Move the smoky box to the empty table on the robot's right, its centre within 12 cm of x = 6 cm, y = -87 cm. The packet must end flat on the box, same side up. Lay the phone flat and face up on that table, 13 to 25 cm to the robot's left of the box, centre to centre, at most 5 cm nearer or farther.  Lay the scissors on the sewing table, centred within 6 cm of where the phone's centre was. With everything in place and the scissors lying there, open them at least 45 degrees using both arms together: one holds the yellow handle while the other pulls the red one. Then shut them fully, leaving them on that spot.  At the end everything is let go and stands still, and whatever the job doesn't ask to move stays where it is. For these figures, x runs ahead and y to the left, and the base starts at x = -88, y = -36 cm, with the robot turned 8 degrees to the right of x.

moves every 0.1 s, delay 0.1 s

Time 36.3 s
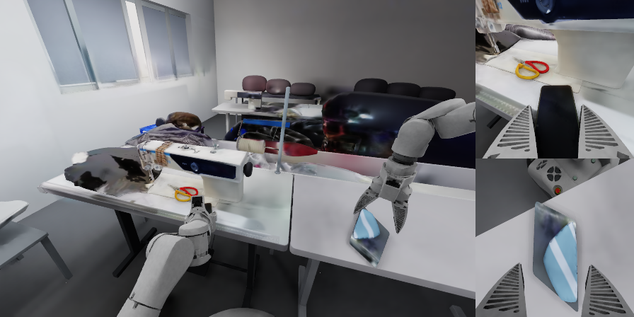C527 R623630376500600501428500569119e619520301 L464641398485555582599501516087e435605257 E500527

L500500500500500500488
L499500500500500500488
L500500500500500500488
L500500500500500500488
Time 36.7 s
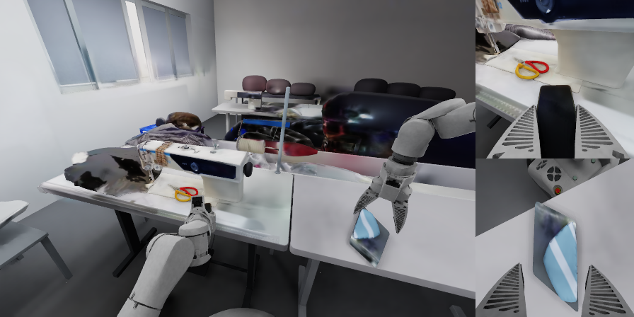C527 R623630376500600501428500569119e619520301 L464642398486555582599501516073e435605257 E500527

L500500500500500500494
L500500500500500500494
L500493500500500500494
L500486500500500500504
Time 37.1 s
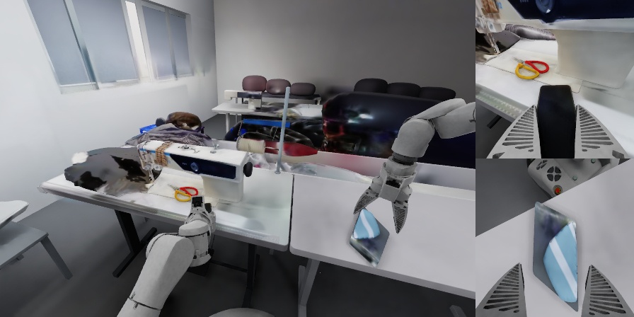C527 R623630376500600501428500569119e619520301 L464641398486555582599501516073e435605257 E500527

L499482501
L500482501
L500489501e508501501
L500494501e507501500
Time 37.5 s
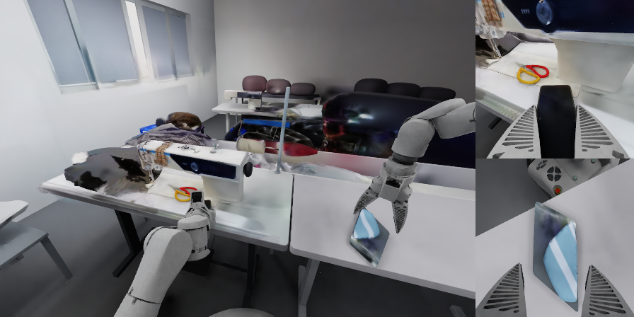C527 R623630376500600501428500569119e619520301 L464636398485555582599502516073e436605258 E500527

L501498501
hold
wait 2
L512499499500503500500
L526499497500506500500
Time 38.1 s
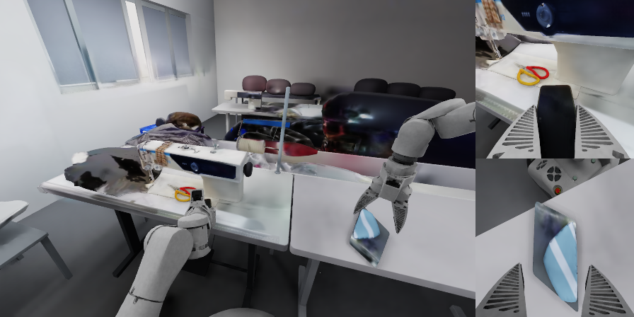C527 R623630376500600501428500569119e619520301 L465636398486555582599501516073e438605258 E500527

L536499496500508500500
L536499497500509500500
L531499498500508500500
L531499497501507501500
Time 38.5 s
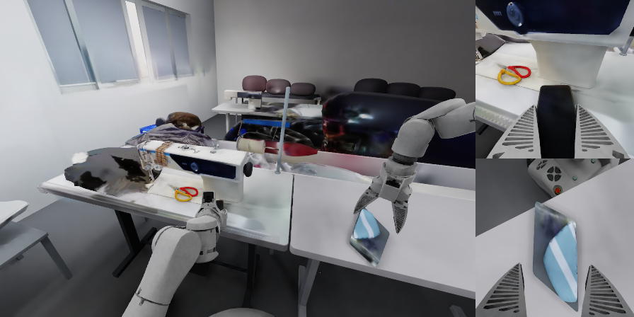C527 R623630376500600501428500569119e619520301 L478636397495555583600501505073e438605259 E500527

L535499497501508500500
L533499498500508500500
L532498498500507500500
L536499496500508500500
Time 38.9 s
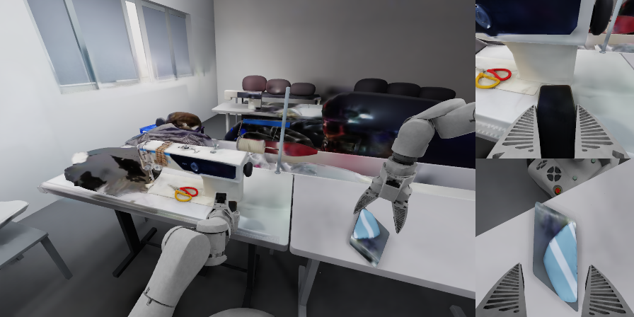C527 R623630376500600501428500569119e619520301 L491635395503555583600501495073e439605261 E500527

L534500497500508500500
L533500497500508500500
L535500497500508500500
L533500497500508500500
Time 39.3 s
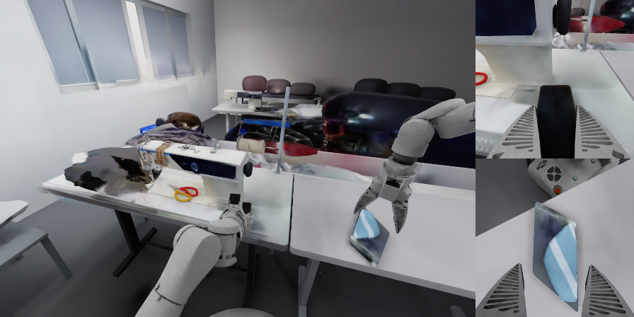C527 R623630376500600501428500569119e619520301 L505635394513555582599501484073e440604264 E500527

L534500497500508500500
L536500496500508501500
L533500497500508500500
L533498498501508500500
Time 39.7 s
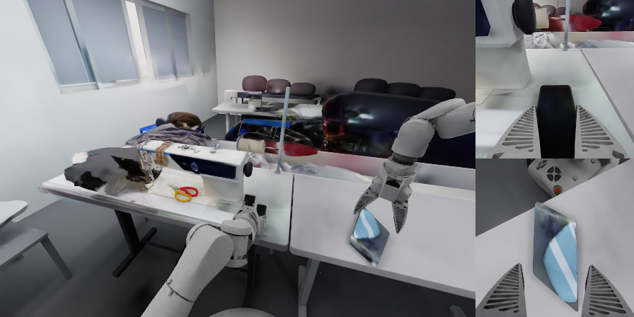C527 R623630376500600501428500569119e619520301 L519636392522555580596501473073e441603269 E500527

L535499497501508500500
L533498498500507500500
L532497500500507500500
L537497498501508500500
